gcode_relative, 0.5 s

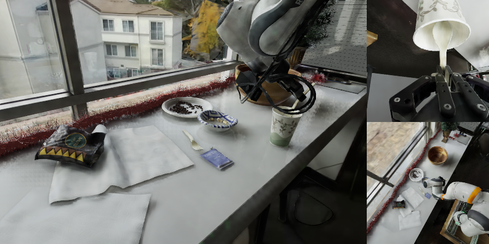R 384 -292 166, -44 -64 -63, 80 -60 4, 10. Camera 166 404 384, 65 -62 -45, -68 -73 3

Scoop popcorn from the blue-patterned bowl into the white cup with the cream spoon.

G91 G1 X2.1 Y-0.7 Z60.8 A3.2 B-2.3 C3.7 S0.0
